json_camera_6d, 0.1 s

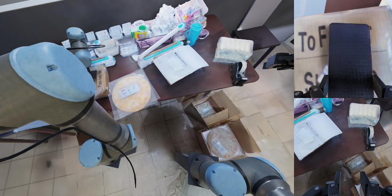R 405 -102 351, 16 -12 98, 98 12 -14, 38. L -422 -160 792, -27 48 83, -17 -88 45, 76. Camera 749, -8 -39 -92
{"right": {"position": [0.405, -0.102, 0.351], "rotation": [0.099, -0.986, -0.136, 0.983, 0.118, -0.143], "gripper": 0.038}, "left": {"position": [-0.422, -0.160, 0.792], "rotation": [-0.947, 0.020, -0.319, -0.171, -0.876, 0.452], "gripper": 0.076}}

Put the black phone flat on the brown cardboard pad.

{"right": {"position": [0.405, -0.102, 0.351], "rotation": [0.098, -0.986, -0.135, 0.983, 0.118, -0.142], "gripper": 0.038}, "left": {"position": [-0.422, -0.158, 0.795], "rotation": [-0.947, 0.020, -0.320, -0.171, -0.876, 0.451], "gripper": 0.035}}
